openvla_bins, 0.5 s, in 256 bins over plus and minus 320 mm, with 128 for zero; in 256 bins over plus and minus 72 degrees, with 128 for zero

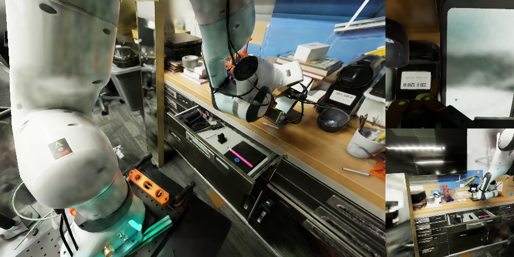R 393 -137 636, 75 7 65, -53 -53 66, 81. Camera 429, -3 -76 -65

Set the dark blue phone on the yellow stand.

128 131 130 124 124 133 180
